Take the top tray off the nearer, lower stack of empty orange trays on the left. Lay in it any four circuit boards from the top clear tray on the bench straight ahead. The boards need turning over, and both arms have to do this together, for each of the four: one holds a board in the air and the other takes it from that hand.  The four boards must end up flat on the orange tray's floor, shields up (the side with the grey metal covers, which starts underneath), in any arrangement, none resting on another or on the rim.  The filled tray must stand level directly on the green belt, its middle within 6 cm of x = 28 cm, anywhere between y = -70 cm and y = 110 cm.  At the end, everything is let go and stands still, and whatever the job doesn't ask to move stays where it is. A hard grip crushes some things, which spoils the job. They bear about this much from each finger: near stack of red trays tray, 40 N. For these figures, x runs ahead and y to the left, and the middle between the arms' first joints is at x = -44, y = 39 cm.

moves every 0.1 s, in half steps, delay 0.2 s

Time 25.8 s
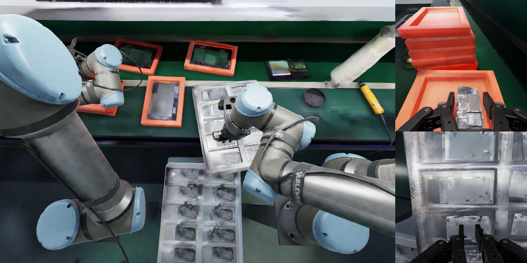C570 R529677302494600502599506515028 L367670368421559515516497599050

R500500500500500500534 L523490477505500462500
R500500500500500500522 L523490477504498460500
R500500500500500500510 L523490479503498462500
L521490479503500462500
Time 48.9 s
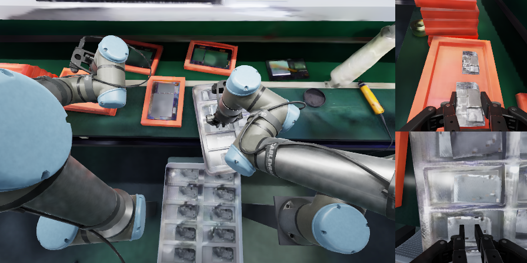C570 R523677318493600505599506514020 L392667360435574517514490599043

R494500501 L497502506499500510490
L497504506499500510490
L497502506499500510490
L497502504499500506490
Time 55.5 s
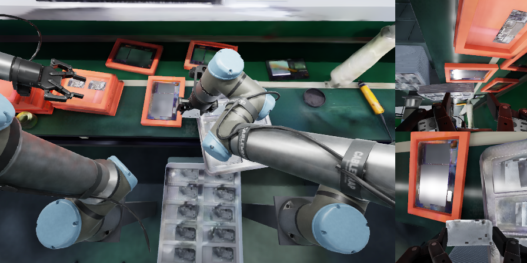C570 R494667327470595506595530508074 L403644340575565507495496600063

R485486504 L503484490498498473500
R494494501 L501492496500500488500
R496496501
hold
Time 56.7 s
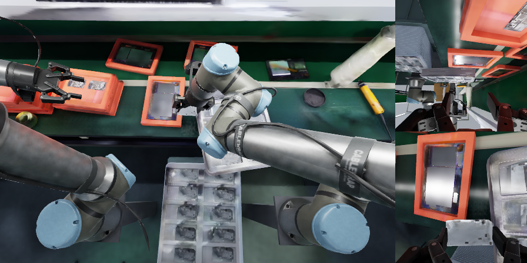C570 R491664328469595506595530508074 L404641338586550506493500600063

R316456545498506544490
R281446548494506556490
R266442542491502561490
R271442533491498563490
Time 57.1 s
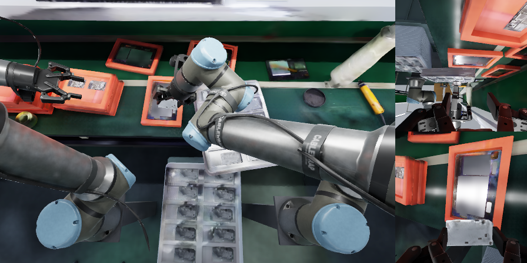C570 R472660333454589507589545506074 L404641338586550506493500600063

R292446517491492561490
R326456504492490557490
R364468493493488550490
R403480488495490538490
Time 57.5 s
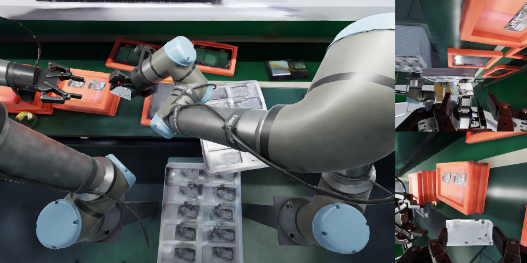C570 R427648340421561501561579503074 L404641338586550506493500600063

R443488490497492522490
R477496493497496510490
R494498497
hold
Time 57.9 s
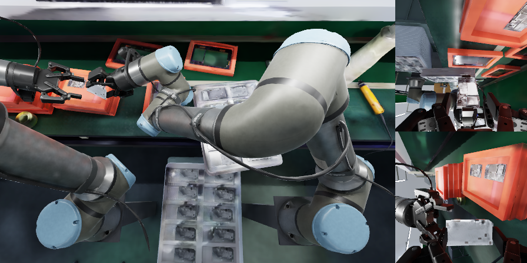C570 R411645338410543495543590503074 L403641338586550506493500600063

hold
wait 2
L518510503
L550530503
L566536505500498500500
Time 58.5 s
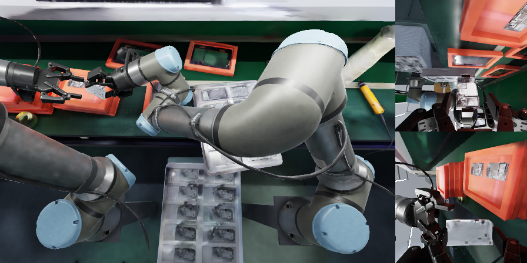C570 R410645338410542494542591502074 L404641338586550506493500600063

L546522502
L516504502
hold
hold
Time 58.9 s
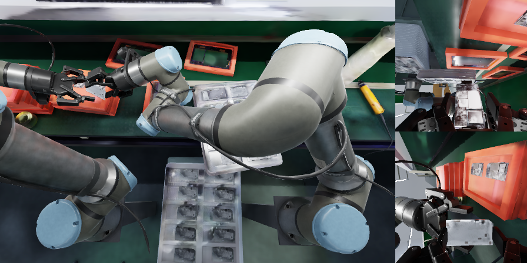C570 R410645338410542494542591502074 L412646338586550507492500600063

hold
L502498500500500500474
L500500500500500500474
L500500500500500500475
L500500500500500500490
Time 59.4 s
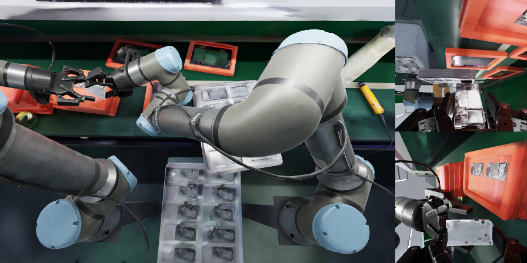C570 R410645338410542494542591502074 L412646338586550507492500600055

L500500500500500500494
L500500500500500500494
R500500500500500500515 L500500500500500500494
R500500500500500500515
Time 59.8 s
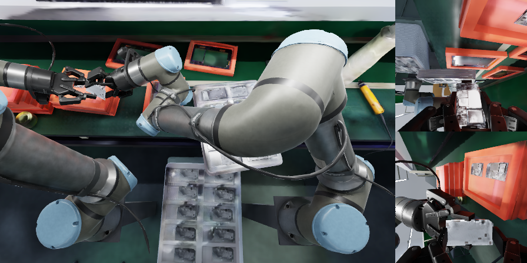C570 R410645338410542494542591502074 L412646338586550507492500600043

R500500500500500500515
R500500500500500500505
hold
hold
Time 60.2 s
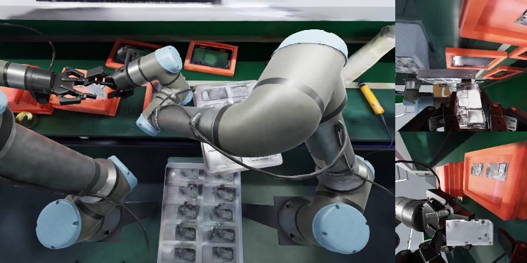C570 R410645338410542494542591502088 L412646338586550507492500600043

R509500505503502496500
R535504521505506491500
R581508544509510479500
R629514562510514469500
R678522567514516458500
R722534559515518450500
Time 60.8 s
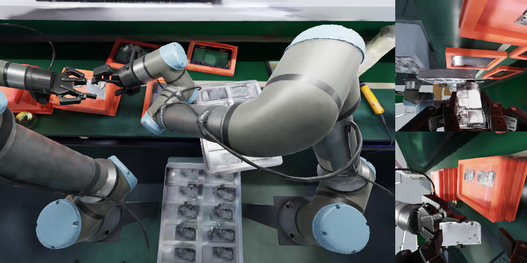C570 R419646343413550499550587504088 L412646338586550507492500600043

R765544541514514443500
R799554516511510437500
R702536502506504458500
R713540481504502456500
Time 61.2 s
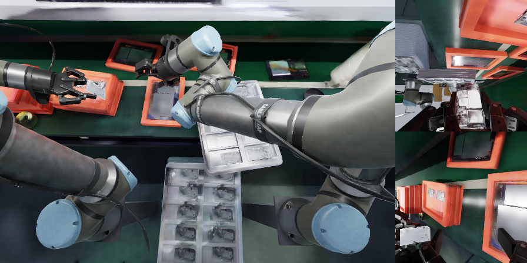C570 R460653352434574512575566504088 L412646338586550507492500600043

R742552457501498452500
R716544460500498458500
R704542442497496461500
R714546425494494459500
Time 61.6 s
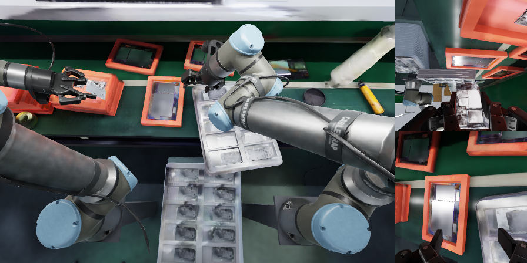C570 R503662348459590514591540505088 L412646338586550507492500600043

R691540432495494463500
R663534432492494469500
R652534426492492471500
R674536413490492468500
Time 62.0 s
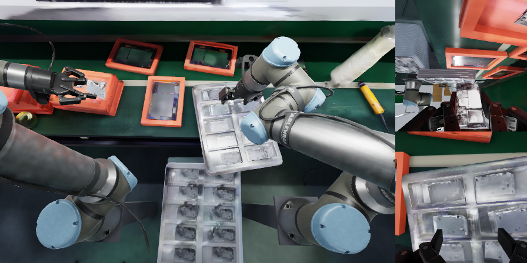C570 R537669337480598510598519507088 L412646338586550507492500600043

R605522444493494481500
R546510474495498491500
R513504492
hold
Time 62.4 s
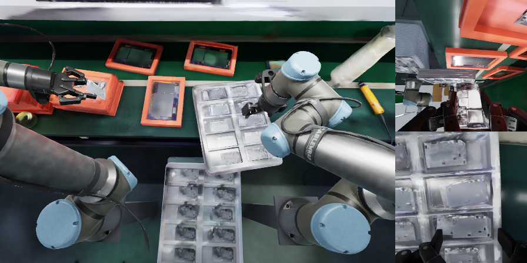C570 R560674325495600505599504510088 L412646338586550507492500600043

hold
hold
R502502498502498500460 L494504501501500506490
R500504498500498500460 L489506505502500512490
R500508500500498500460 L481512507503502523490
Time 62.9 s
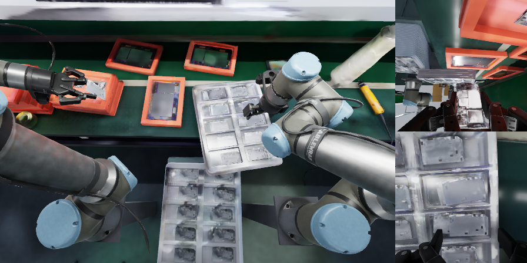C570 R561674325496600504599503510088 L412646338586550507492500600043

R498512500500500500460 L479516509504502529490
R498514502500500500464 L473520508505502535490
R500516500500500500474 L473520508507502535490
R500514500500498500489 L472518510507502535490
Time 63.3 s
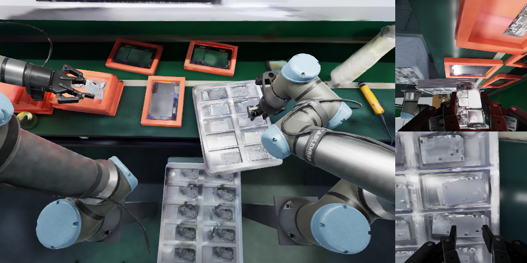C570 R561676325496600505599504511039 L408648340578562507494496600043

R500512500 L472518510507500535490
R500510500 L472518510505500535490
R500508500 L473518508505500535490
R500506500 L472518510505500535490
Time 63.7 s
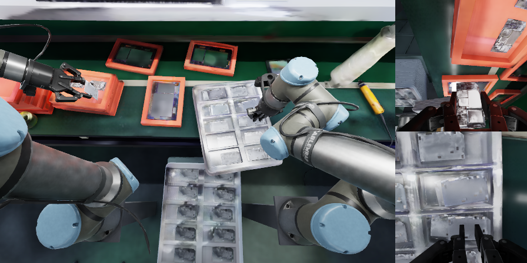C570 R561678325496600505599504512020 L403652342562578510496491599043

R500504498 L472518510505500535490
R498504500 L470518510505500535490
R496502499 L470516510505500535490
R494502499 L470516510505498537490
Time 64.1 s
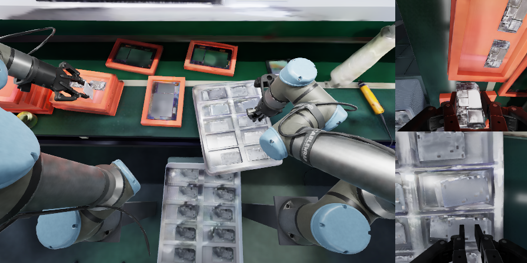C570 R561679325496600505599504512020 L398655344544589513498487599043

R494500497 L472516510505498537490
R494500497 L472516510503500537490
R494500499 L470516510503500535490
R494500499 L470516510503500535490
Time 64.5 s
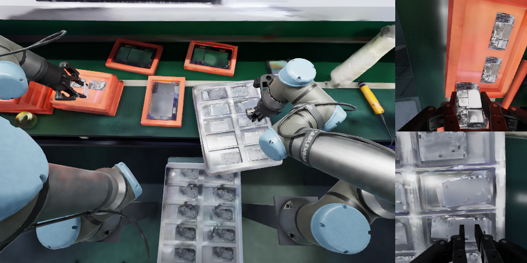C570 R560679325496600505599504512020 L393658346522596516501483599043

R492500499 L471518508503498535490
R492500499 L470516510503498537490
R492500499 L470516510501498536490
R494500499 L470516510501498536490
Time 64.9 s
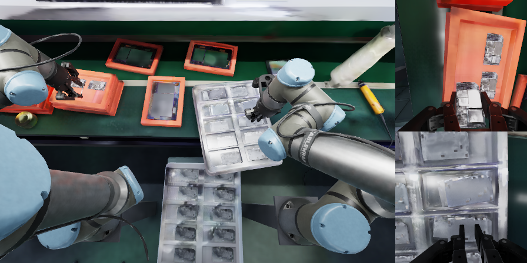C570 R559679324496600505599504512020 L387660347500598518505482598043

R494500499 L470516510501498536490
R494500499 L470516510501498536490
R494500499 L470514510499500536490
R494500499 L473514508499500534490
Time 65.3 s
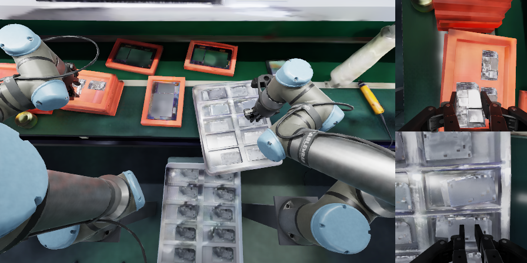C570 R558679324496600505599504512020 L381663349477595519508482598043

R494500499 L475512509500500532490
R492500499 L477512507500498530490
R492500499 L479510507498498528490
R494500501 L481510505497498524490
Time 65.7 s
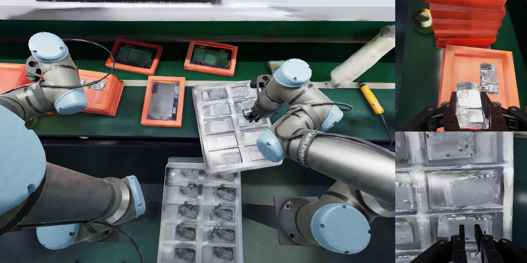C570 R557678324496600505599504512020 L377664351459589519511484598043

R496500501 L483510506497500522490
L483508506497500520490
R498498500 L485506506499500520490
L487506504498500516490
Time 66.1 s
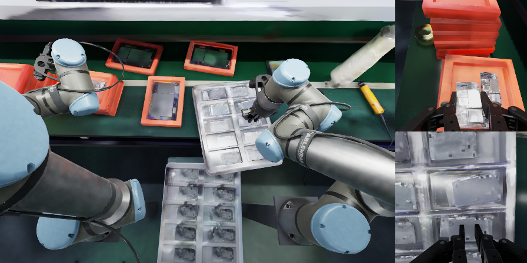C570 R556678324496600505599504512020 L373666352443580518513487598043

R500496500 L487506504498500516490
R500496500500500500540 L490506503498500514490
R500496500500500500540 L489504505498500512490
R500498500500500500540 L492504503499502510490
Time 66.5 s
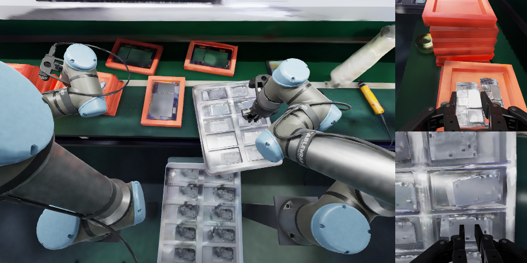C570 R556678324496600505599504512021 L370667353435574517514490599043

R500498502500500500540 L492504503497502510490
R500498500500500500535 L492504503499500510490
R500498500500500500522 L494504503499500510490
R500500500500500500511 L494502503499500508490
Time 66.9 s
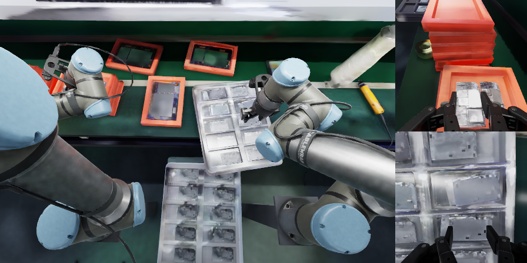C570 R556678324496600505599503512064 L369667354430570517515491599043

L495502503499500508490
L494502501497500506490
L494502503499500508490
L496502501
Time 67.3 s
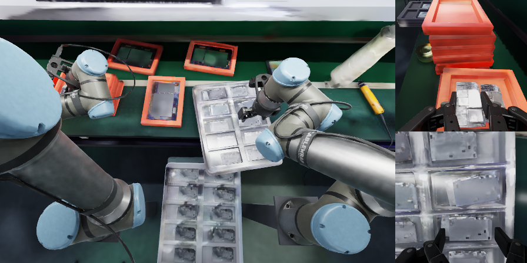C570 R556678324496600505599503512081 L368667354427567516515493599043

L498502502
L498502502499500504490
L496502501497500506490
L494502503497500508490
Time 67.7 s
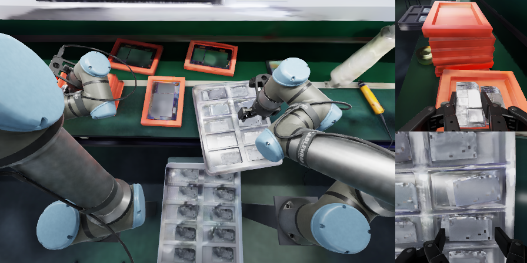C570 R556678324496600505599504512081 L367668354425564516515494599043

L496500501
L496502501499502504490
L496502501499502506490
L496502501497500508490
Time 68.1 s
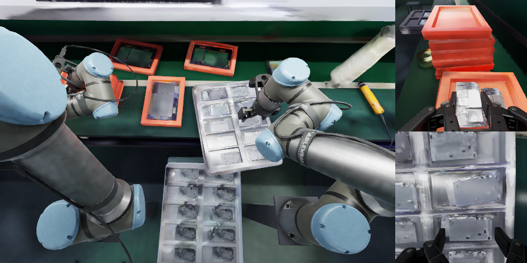C570 R556678324496600505599504512081 L366668355422561515516495599043

L496502501497500508490
L495500503
L496502501
hold
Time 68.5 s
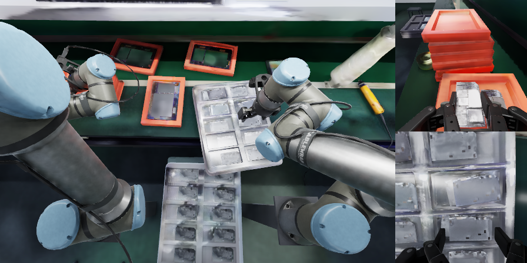C570 R556678324496600505599504512081 L365668355420558515516497599043

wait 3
R502504500 L500506500500500502490
R502508500 L500510500
R504516501 L500518502
R504520499 L502522502
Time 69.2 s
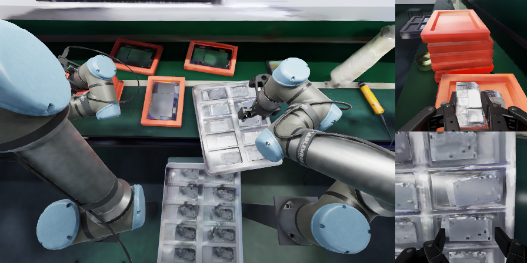C570 R556678324496600505599504512081 L365669355420558515516497599043

R504518499 L502522502
R502512498 L502514502
R500506500 L502508500
R500504498 L502504500
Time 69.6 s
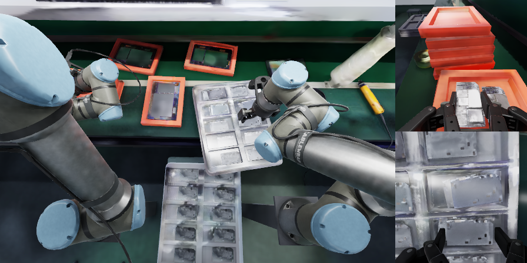C570 R557681324496600505599504512081 L365672355419557515516498599043

R500502498500500500487 L502502500500498500514
R500502498500500500487 L500500500500498500507
R500500500500500500488 L500496500500498500507
R504498499500500498494 L500492502
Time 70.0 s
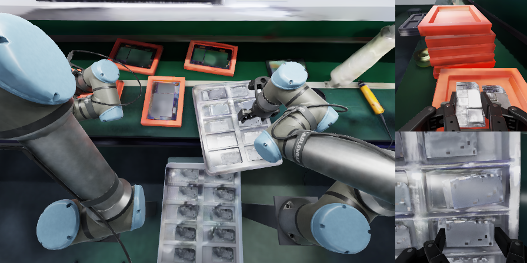C570 R557681324496600505599504512081 L365673355419557515516498599043

R502494498500500498494 L502480500
R502490498500500498494 L502472502
R498482500 L508470497504500488500
R500474502 L515478496505500478500
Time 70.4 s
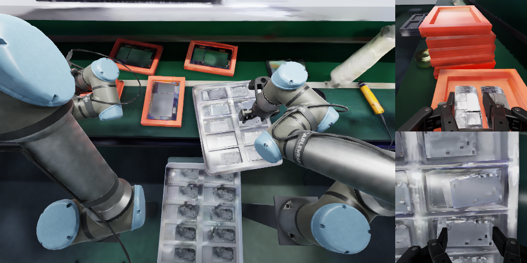C570 R557681324496600505599503512074 L365672355419558514515498599050

R500468502 L522482489507500465500
R500466500 L526486487508498461500
R496468501 L528484486506498456500
R492472503500500502490 L528484488506498458500
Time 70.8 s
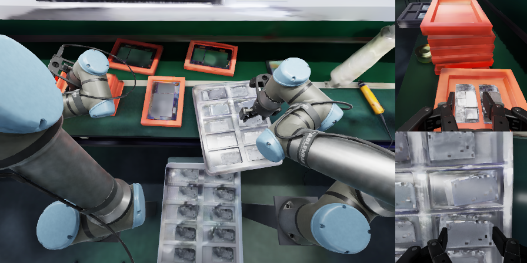C570 R557677324497600505599503512074 L368668354429568516515493599050

R483482508501502504490 L528484488504500458513
R476490511501502506490 L526482487504500460513
R472496512501502506490 L526482487502502460513
R472496512501502506490 L526480487502502460500
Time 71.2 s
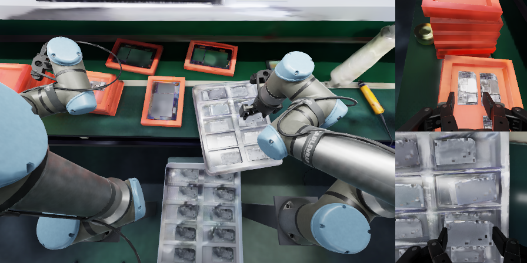C570 R556673324496600505599504512074 L372666352447583517512487598050

R472496512501502506490 L528480490502502460500
R472496514501502506490 L528480490502500460500
R470496514501500506490 L526480489500502460500
R472496512503502506490 L526478487500502460500
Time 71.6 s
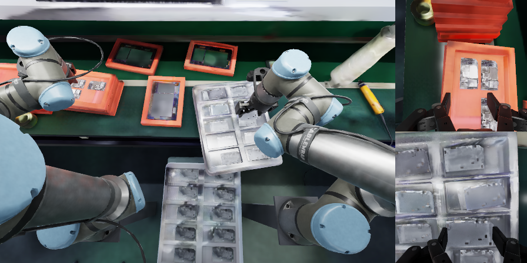C570 R551672327492599506599507510074 L378663350473594518508483598063

R472496512503502508490 L526478489499502462500
R472496512501502508490 L526478489499500464500
R472498512501500506490 L526478489497502463500
R472496512501502506490 L526476487497502461500
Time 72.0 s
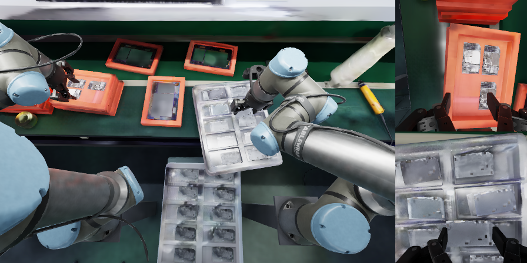C570 R546672329488599507599511510074 L383659347497598518505482598063

R472498512501502506490 L526476487495502461500
R470496512501502506490 L526476489495500461500
R472496512501502506490 L526478489495500463500
R470496512501502506490 L524478489495500463500
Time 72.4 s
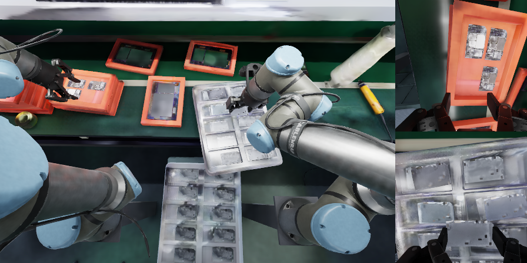C570 R542671331485598508599515509074 L387656345519597516502483599063

R472496512501502506490 L524478487495502463500
R472496512503500506490 L524476489495502463500
R481496507 L515486492497500475500
R481498507501500504490 L515486494497500477500
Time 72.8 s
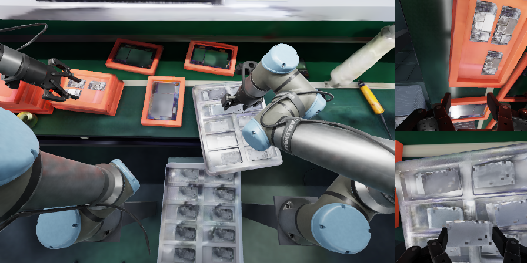C570 R537671333481598509598518508074 L392652343544589512499487599063

R481498507499502504490 L515486492495500477500
R481498509 L515484494495500477500
R483496508501502504490 L513486494497498479500
R483496508 L515488494497500479500
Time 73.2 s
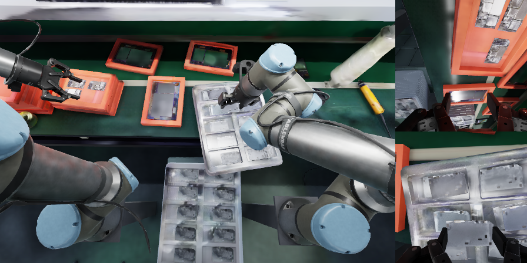C570 R533671335479597510598521508074 L395649342557581510497490599063

R481496507501500504490 L515486492497500477500
R487498504 L509490495496500483500
R485492506 L513486494497498479500
R483486508500500502490 L517482492494498471500
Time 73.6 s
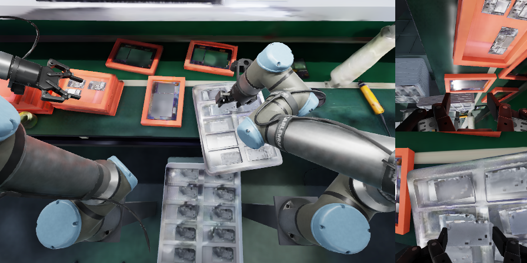C570 R531671336477597511597522507074 L398647341566574508496492600063

R477480509 L524476489495498465500
R477478509 L522476489493500465500
R481482507 L519480493496500471500
R487484506 L513484494495500477500
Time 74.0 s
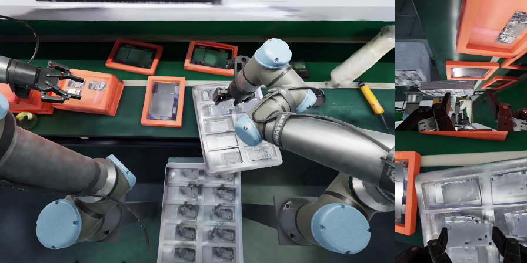C570 R528668337476596511597523507074 L401644339579560507494497600063

R494492503 L506492497498498488500
R496496501 L502496498
hold
hold
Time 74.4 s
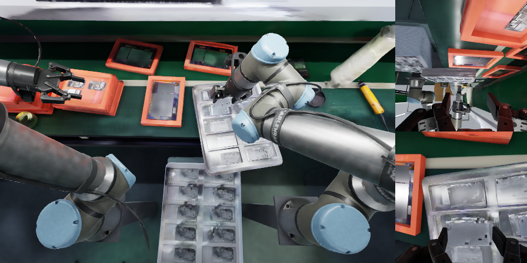C570 R526666338476596510597524507074 L404641338586550506493500600063

hold
R481494507501502504490
R430484525502502514490
R358468545504504529490
R288454557502504543490
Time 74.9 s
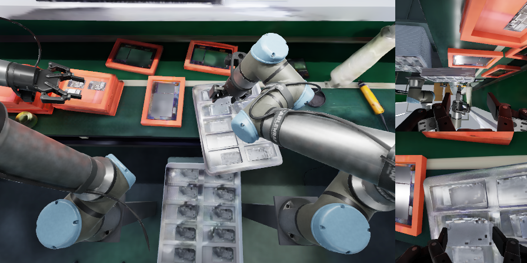C570 R523665339474596511597525507074 L404641338587550506493500600063

R240444556501504553490
R207440546496500560490
R196440522493496564490
R204444495489490563490
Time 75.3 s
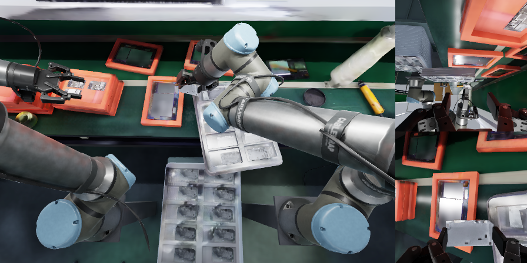C570 R485657349450586513586550505074 L404641338587550506493500600063

R232452466485486561490
R271464448484482554490
R317476436486482544490
R367486441489484533490
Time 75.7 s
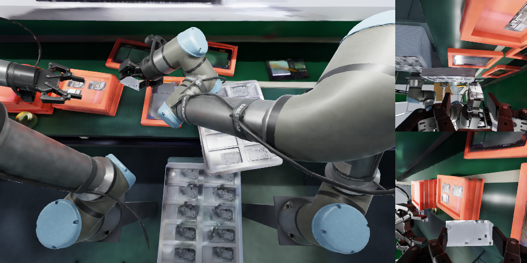C570 R433647348420560504560580505074 L404641338587550506493500600063

R421494459491490519490
R466500481495494509490
R493500493
hold
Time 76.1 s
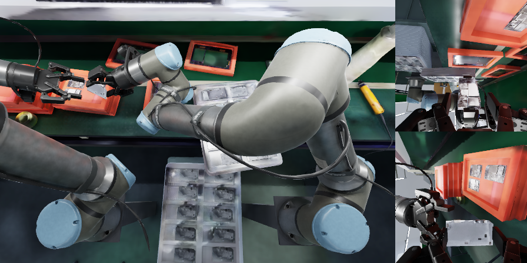C570 R411645339410544493544590504074 L404641338587550506493500600063

hold
hold
L518510503
L550528505502498500500
L564536505
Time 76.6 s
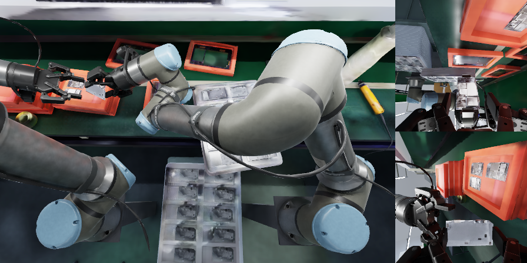C570 R410645338410543492543590503074 L404641338587550506493500600063

L542522504
L514506502
hold
hold
